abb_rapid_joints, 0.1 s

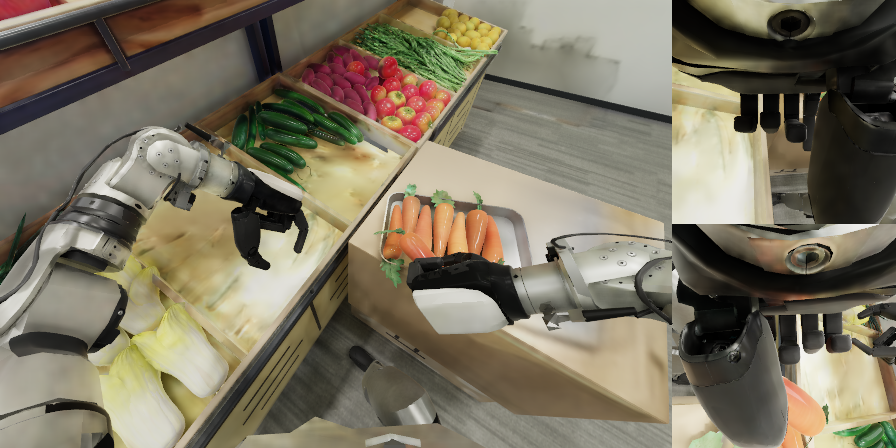R joints -41 -99 57 -33 -109 -19 -38, 256 -128 439, 69 2 -73, -48 76 -44, 25, tips -28 87 182, -24 127 190, -32 92 126, -46 99 117, -68 102 119. L joints -58 52 -35 36 -1 -36 -70, 284 129 457, -68 -34 -64, -62 73 27, 52, tips -65 -74 180, -68 -141 188, -57 -90 120, -70 -97 107, -91 -102 104. Camera 77 22 830, 58 3 -81, 0 -100 -4
T_ROB_R: MoveAbsJ [-41.1,-98.8,56.6,-32.8,-108.7,-18.7,-37.5], vmax, fine, tool0;
T_ROB_R: g_MoveTo 25.4;
T_ROB_R: Set_thumb [-27.8,86.8,181.5];
T_ROB_R: Set_index [-24.0,127.4,189.6];
T_ROB_R: Set_middle [-31.7,92.0,126.2];
T_ROB_R: Set_ring [-45.9,98.9,117.4];
T_ROB_R: Set_little [-68.0,101.7,118.7];
T_ROB_L: MoveAbsJ [-58.5,51.6,-34.9,36.3,-1.1,-36.0,-70.3], vmax, fine, tool0;
T_ROB_L: g_MoveTo 52.2;
T_ROB_L: Set_thumb [-64.9,-74.1,180.1];
T_ROB_L: Set_index [-68.3,-141.4,188.3];
T_ROB_L: Set_middle [-57.0,-90.2,120.3];
T_ROB_L: Set_ring [-69.5,-97.0,106.7];
T_ROB_L: Set_little [-90.7,-102.1,103.6];

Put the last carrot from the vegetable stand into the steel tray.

T_ROB_R: MoveAbsJ [-30.8,-102.2,61.1,-16.8,-98.9,4.5,-45.9], vmax, fine, tool0;
T_ROB_R: g_MoveTo 0.0;
T_ROB_R: Set_thumb [-27.9,86.2,181.8];
T_ROB_R: Set_index [-24.0,127.6,189.7];
T_ROB_L: MoveAbsJ [-58.0,52.1,-34.4,36.3,-1.9,-36.3,-70.5], vmax, fine, tool0;
T_ROB_L: g_MoveTo 58.3;
T_ROB_L: Set_thumb [-64.9,-74.4,180.0];
T_ROB_L: Set_index [-68.3,-140.8,188.2];
T_ROB_L: Set_middle [-57.0,-90.2,120.2];
T_ROB_L: Set_ring [-69.5,-97.1,106.6];
